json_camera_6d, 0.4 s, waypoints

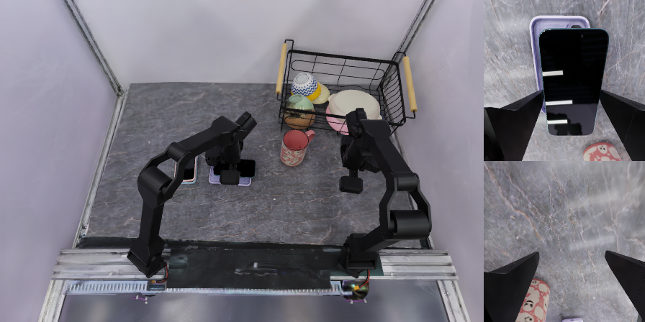R 331 42 935, 3 49 87, -19 86 -47, 86. L -26 22 1022, 6 46 89, 9 -89 45, 68. Camera 949, -2 -49 -87
{"right": {"position": [0.331, 0.042, 0.935], "rotation": [0.982, 0.146, -0.119, -0.186, 0.862, -0.472], "gripper": 0.086}, "left": {"position": [-0.026, 0.022, 1.022], "rotation": [-0.993, -0.056, 0.100, 0.095, -0.888, 0.451], "gripper": 0.068}}

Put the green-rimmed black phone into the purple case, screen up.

{"right": {"position": [0.331, 0.042, 0.935], "rotation": [0.982, 0.147, -0.119, -0.186, 0.861, -0.473], "gripper": 0.086}, "left": {"position": [-0.042, 0.039, 1.028], "rotation": [-0.984, -0.018, 0.177, 0.084, -0.924, 0.372], "gripper": 0.060}}
